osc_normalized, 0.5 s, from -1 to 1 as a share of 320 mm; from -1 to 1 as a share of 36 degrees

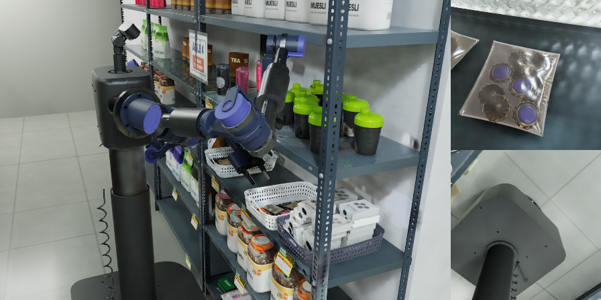R 281 -543 427, -2 2 -100, -70 -72 -1, 90. L 534 -21 66, 23 -82 -53, -96 -26 -1, 87. Camera -294 -1656 876, 35 87 -34, 93 -37 0

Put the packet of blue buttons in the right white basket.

[0.000, 0.000, 0.000, 0.000, 0.000, 0.000, -0.99, 0.028, -0.043, -0.042, 0.080, 0.005, -0.228, -0.80]
